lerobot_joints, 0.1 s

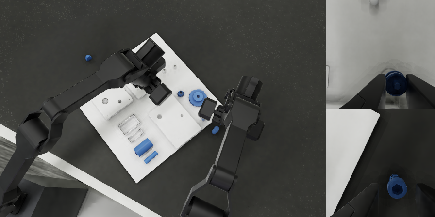R joints -5 124 100 -55 0 0, 457 -292 45, 18 -1 -98, -9 -100 0, 23. L joints -28 143 130 -56 0 0, 502 -20 52, 33 -17 -93, -47 -88 0, 10. Camera 185 -180 897, 27 11 -96, 34 -94 -1
{"right_j1.pos": -5.4, "right_j2.pos": 124.3, "right_j3.pos": 99.8, "right_j4.pos": -55.2, "right_j5.pos": -0.3, "right_j6.pos": -0.4, "right_grip.pos": 26, "left_j1.pos": -28.2, "left_j2.pos": 142.5, "left_j3.pos": 129.8, "left_j4.pos": -55.5, "left_j5.pos": 0.0, "left_j6.pos": 0.0, "left_grip.pos": 11}

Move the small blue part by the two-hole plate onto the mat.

{"right_j1.pos": -5.3, "right_j2.pos": 123.9, "right_j3.pos": 100.8, "right_j4.pos": -56.6, "right_j5.pos": -0.3, "right_j6.pos": -0.3, "right_grip.pos": 27, "left_j1.pos": -28.2, "left_j2.pos": 142.4, "left_j3.pos": 129.6, "left_j4.pos": -55.4, "left_j5.pos": 0.0, "left_j6.pos": 0.0, "left_grip.pos": 5}
